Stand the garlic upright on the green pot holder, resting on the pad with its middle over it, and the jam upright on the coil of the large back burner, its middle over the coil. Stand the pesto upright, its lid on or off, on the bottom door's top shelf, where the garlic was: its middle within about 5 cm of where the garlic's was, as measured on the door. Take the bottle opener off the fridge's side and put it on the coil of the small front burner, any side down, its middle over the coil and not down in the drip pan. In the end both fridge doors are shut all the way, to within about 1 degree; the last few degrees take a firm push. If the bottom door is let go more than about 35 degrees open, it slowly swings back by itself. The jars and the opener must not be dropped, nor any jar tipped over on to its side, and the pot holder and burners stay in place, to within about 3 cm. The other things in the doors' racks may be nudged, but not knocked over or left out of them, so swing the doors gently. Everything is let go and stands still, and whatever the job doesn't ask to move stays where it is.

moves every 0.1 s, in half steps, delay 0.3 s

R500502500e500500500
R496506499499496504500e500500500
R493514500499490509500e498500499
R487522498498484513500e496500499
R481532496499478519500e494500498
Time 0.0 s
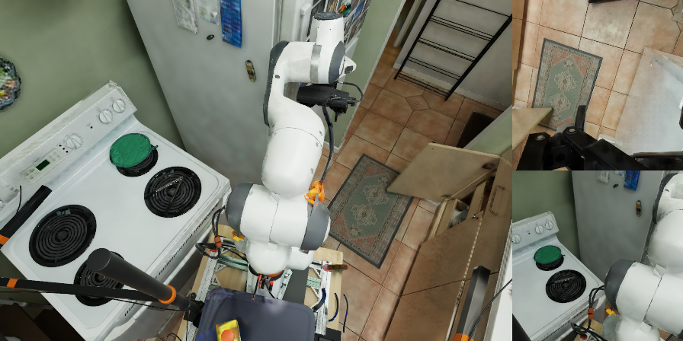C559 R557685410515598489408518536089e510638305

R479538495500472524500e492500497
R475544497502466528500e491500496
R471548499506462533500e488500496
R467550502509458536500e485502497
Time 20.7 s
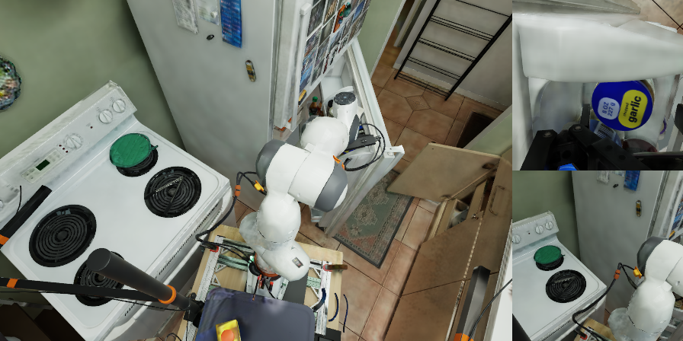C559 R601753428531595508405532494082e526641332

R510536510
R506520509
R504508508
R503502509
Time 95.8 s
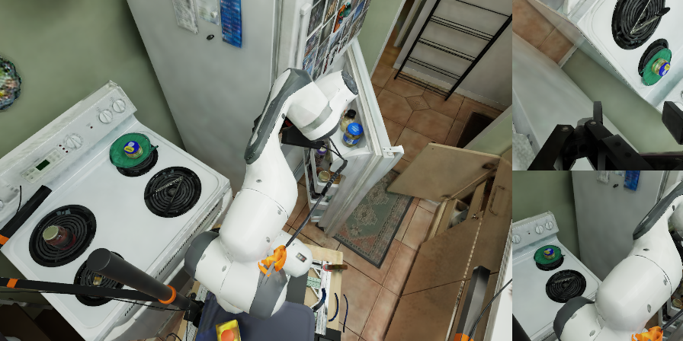C559 R505685396441579520419446475062e489648279

R576520555544474489500
R576520555544474489500
R575520557546474490500
R575518560545474492500
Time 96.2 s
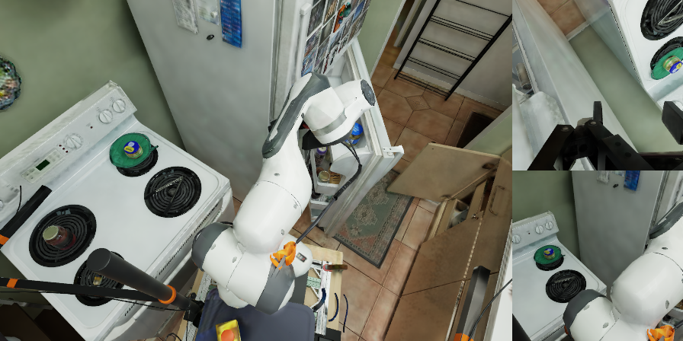C559 R518688403443576531421459454062e493646282

R550512547534482497500
R543506547531484497500
R537502548531486497500
R537498548531486497500
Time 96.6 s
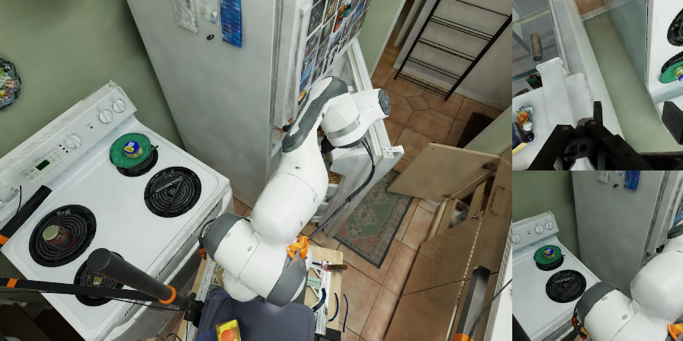C559 R530692409443572539426475438062e499643285

R527494541524490500500
R526492540522490500500
R522490538519492501500
R522488538517492500500
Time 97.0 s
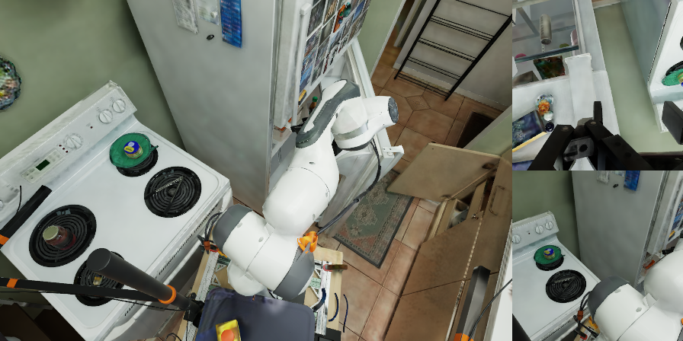C559 R537695413442569544430486430062e503642288

R521488537516494501500
R519488535516494501500
R518490534514496500500
R516490533514496500500
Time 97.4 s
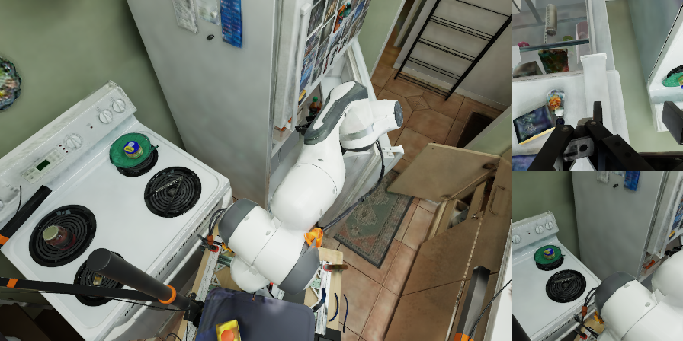C559 R540696415441566546433493426062e505641291

R516490533513496502500
R510488531510496502500
R507486529508498503500
R502484526508500503500
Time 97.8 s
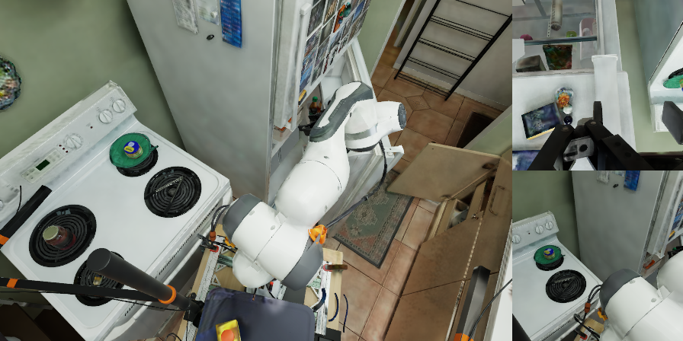C559 R543696417440564548436497424062e507640293

R500484524505500503500
R500484522505500503500
R500484522505500503500
R500488517
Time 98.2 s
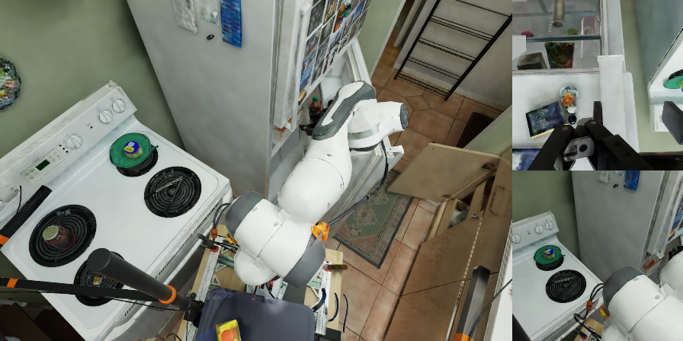C559 R544697418440564548437499423062e508640294

R501494513
R503498507
hold
hold
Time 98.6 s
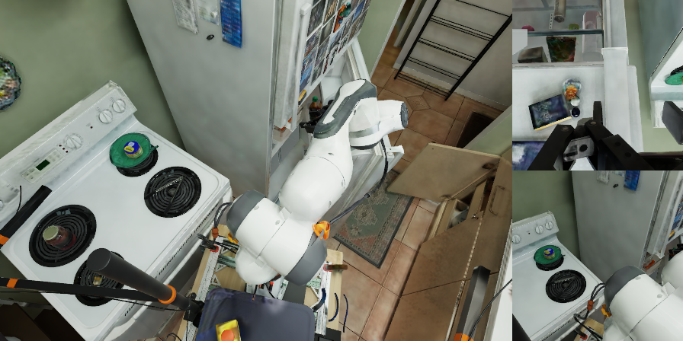C559 R544695420439562550437500423062e509639295

hold
hold
hold
hold
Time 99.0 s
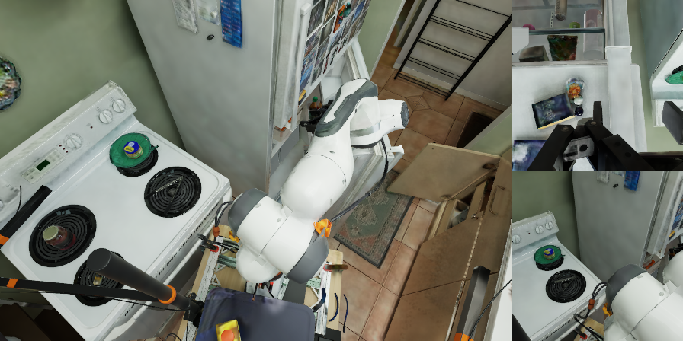C559 R544695421439562550437500423062e510639296

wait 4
R481518513
R465538529
R465538529
R462546530
R465548529
R466546528
R466544528
R471538521
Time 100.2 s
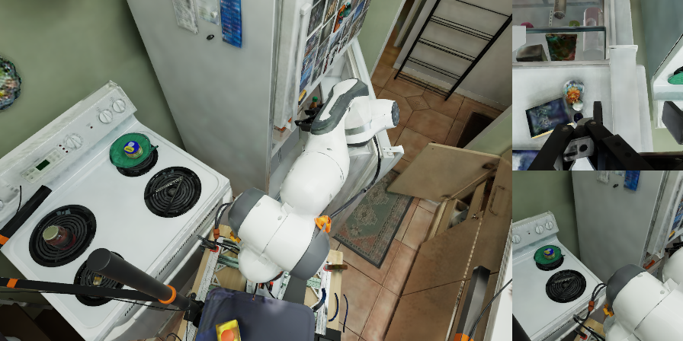C559 R540699425439561550437500422062e510639297

R477532516
R486522510
R492516504
R494512501
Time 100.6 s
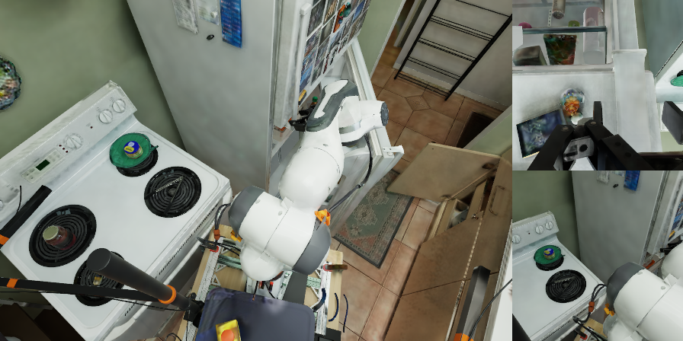C559 R535703429439561550437500422062e511639298

R494512501
R494512501500502500460
R496510499500502500460
R497508498500500500460
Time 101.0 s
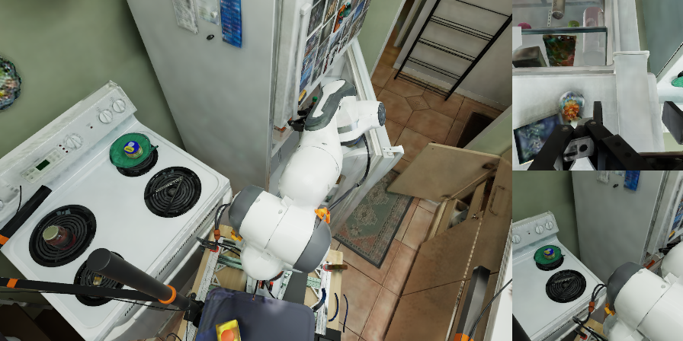C559 R535704430439561550437500422062e511639299

R500504497500500500460
R502500497500500500460
R502498497500500500467
R502498497500500500467
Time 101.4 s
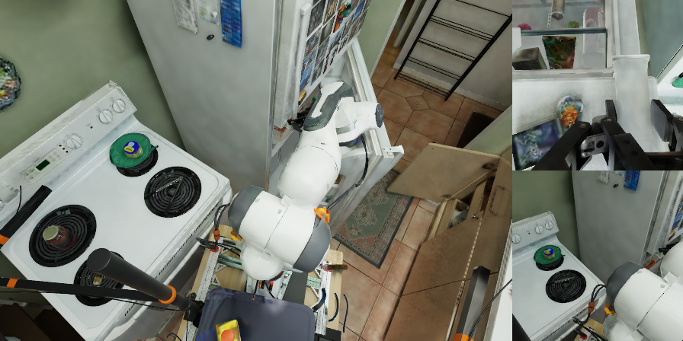C559 R534706430439561550437500423036e511639299

R502498497500500500467
R502498497
R502498497
R502498497
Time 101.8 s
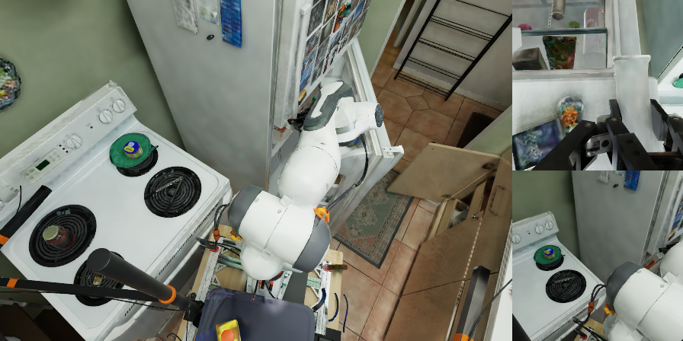C559 R534706430439561550437500423033e511639299

R502498497
R507498493
R515498489
R535498478
R555498467
R578498455
R599498445
R614498438
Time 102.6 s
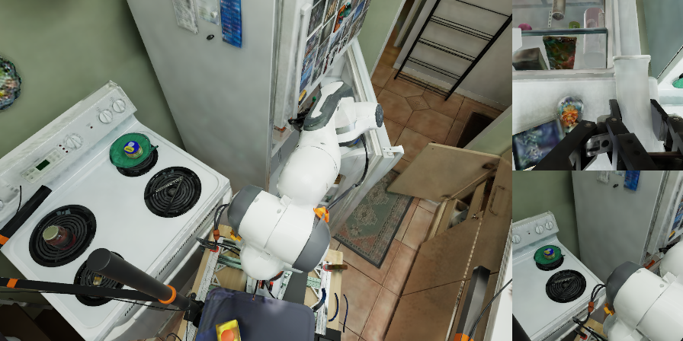C559 R534706430439561550437500423033e510639299

R596498450495498497490
R594498453492498497490
R590498458492496497490
R589498460493494500490
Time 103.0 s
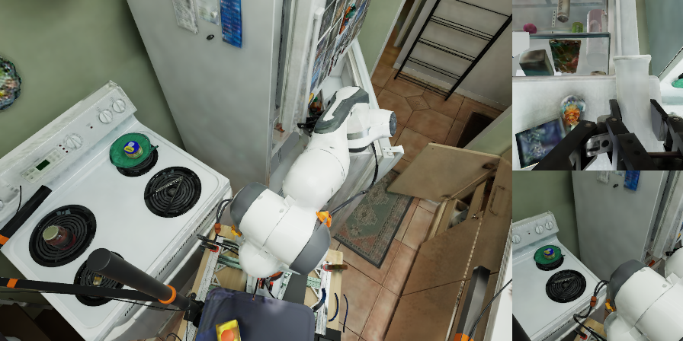C559 R544706424439560552436501423033e511638299

R564498471493492500490
R564498474494492501490
R564498474492490501490
R570498473493490503490
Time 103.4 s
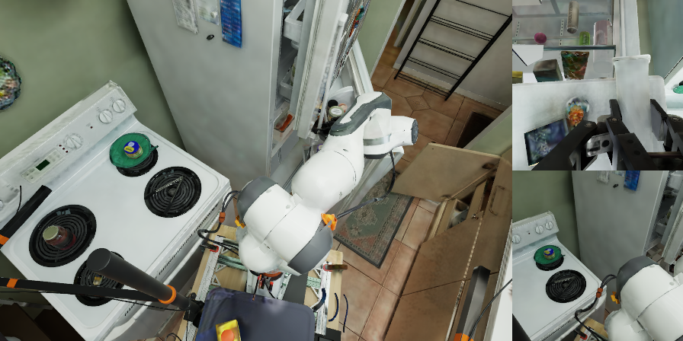C559 R558706418441561553435503424032e514638302

R553498481492490501490
R566498478492492501490
R580498476490494500490
R597498470490494500490
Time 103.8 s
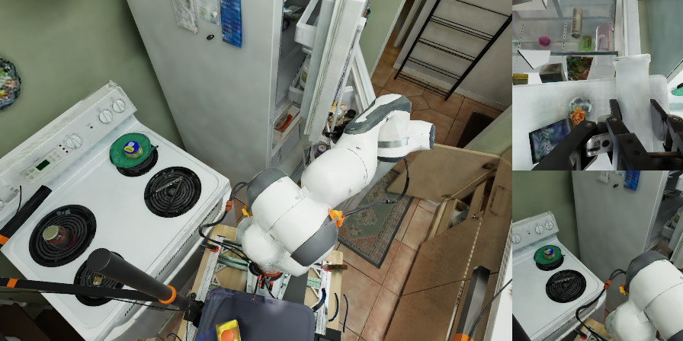C559 R568706414440560553436503423032e517638306

R582498477491496499490
R589498477491496499490
R591498478491496499490
R599498477491494499490
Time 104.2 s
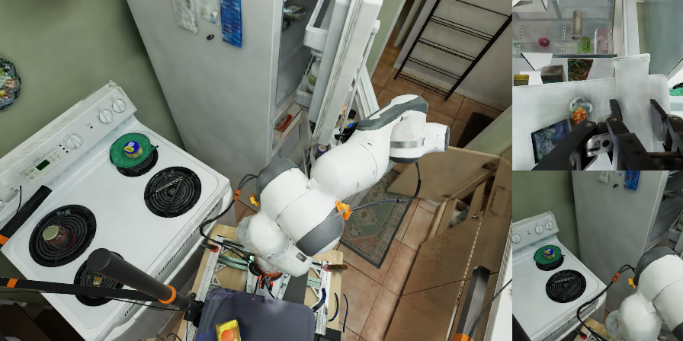C559 R577706411439560552437503422032e522638311

R580498483490494500490
R586498485492496501490
R591498485492496501490
R601498485492496501490
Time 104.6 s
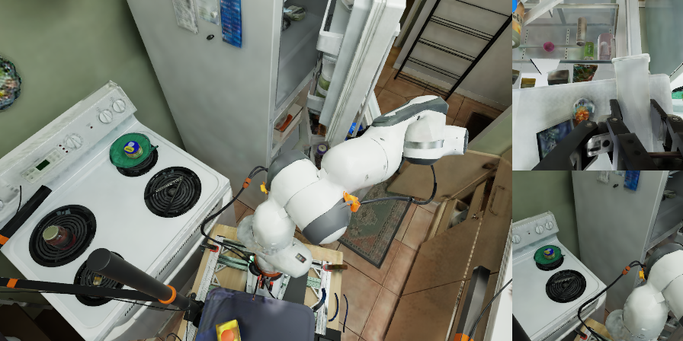C559 R589705408439561551437503422032e528639318

R581498488492496501490
R587498490492496501490
R591498493492496501490
R599498494492494501490
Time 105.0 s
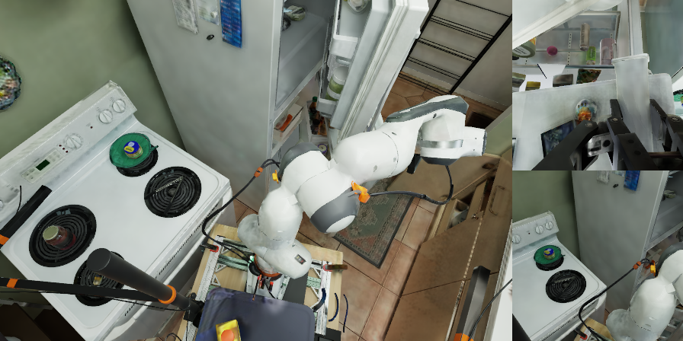C559 R600705406439561551438503422031e535642325

R581498496492496501490
R587498497492496501490
R589498499490494500490
R593498499490494500490
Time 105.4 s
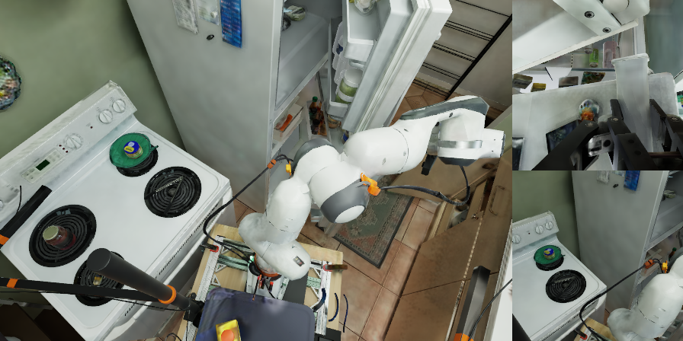C559 R611705405438560551438503421030e544646331

R578498501490494500490
R571498503490494500490
R561500504490494500490
R551500504489494502490
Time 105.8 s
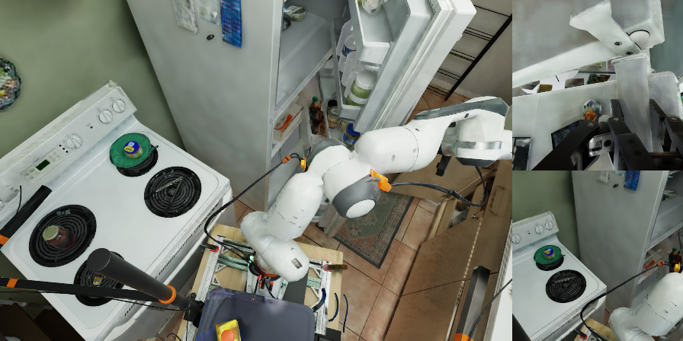C559 R623705404438560551438503421030e554653336

R545500505489496502490
R538500505489496502490
R531500505487498501490
R524500504486498502490
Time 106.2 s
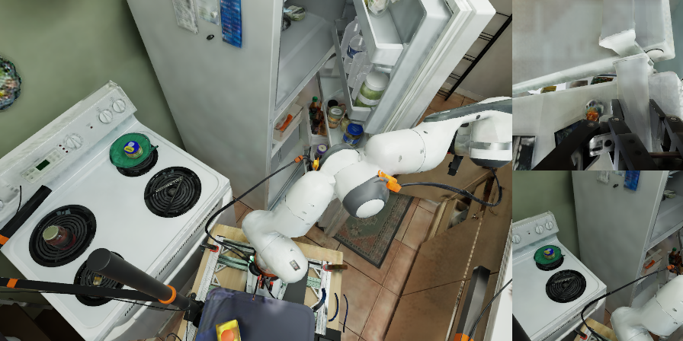C559 R632705404438560551439505421029e563660338

R521500505488498504490
R519500504488498504490
R519500504488498504490
R512500504488500504490
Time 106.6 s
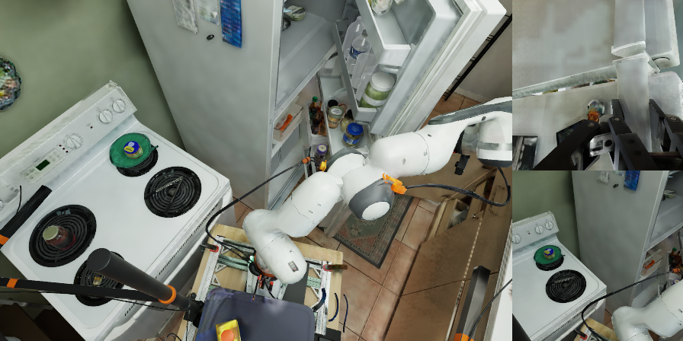C559 R637705404438561550440505420029e568665339

R505500503488500504490
R499500502488500504490
R496500502488498504490
R493500503488498504490
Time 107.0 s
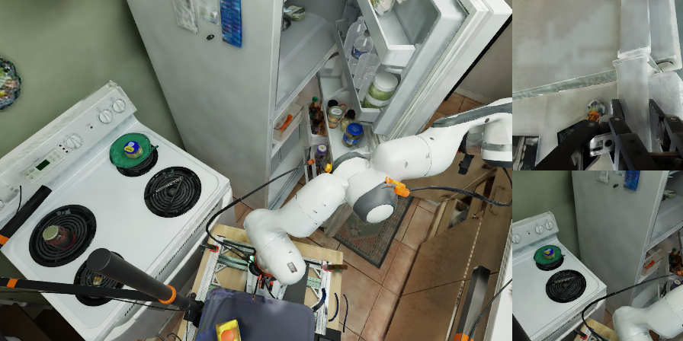C559 R640705405438561550440505420029e572669338

R493500503489498505490
R493500503492498501490
R493500503493500503490
R493500503
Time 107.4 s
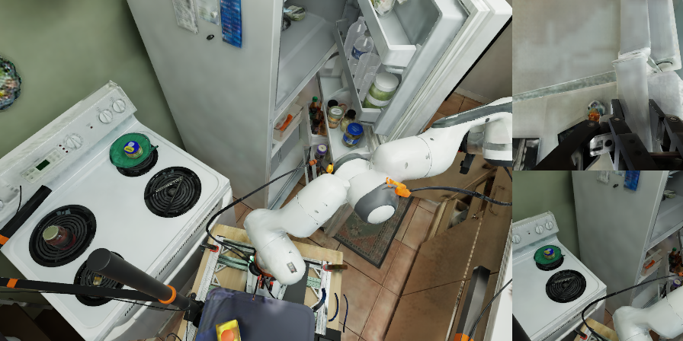C559 R640705405438561549440503420029e573671338

R493500503
R495500504
R496500502
R496500502
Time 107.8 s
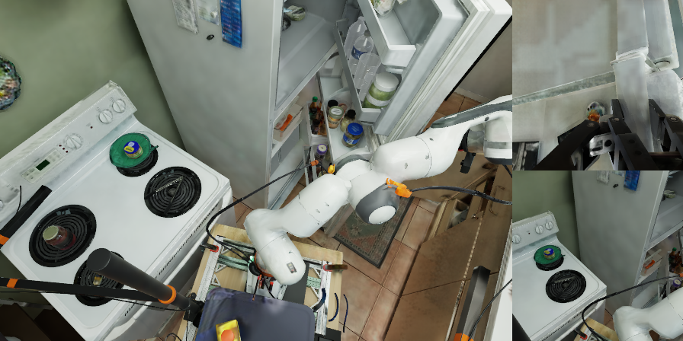C559 R640705405437562547440500420029e574672339

R496500502500500500529
R496500502500500500529
R496500502500500500529
R502502504502500497521
